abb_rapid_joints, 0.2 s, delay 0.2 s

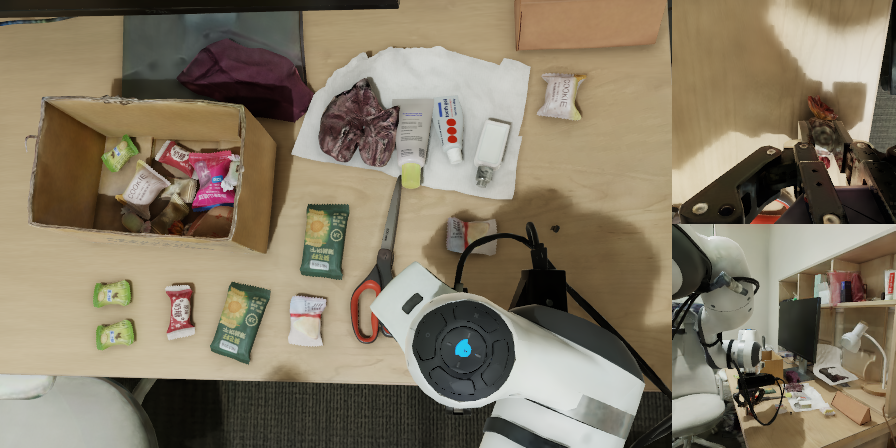R joints -56 48 64 -134 -69 135 -21, 466 119 16, 0 0 -100, -99 14 0, 20. Camera 469 132 868, 19 12 -97, -14 -98 -15
MoveAbsJ [-55.6,47.6,63.8,-134.2,-68.5,134.9,-21.3], vmax, fine, tool0;
g_MoveTo 20.1;

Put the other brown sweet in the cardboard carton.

MoveAbsJ [-58.2,45.6,72.6,-132.6,-61.3,130.0,-23.5], vmax, fine, tool0;
g_MoveTo 20.6;
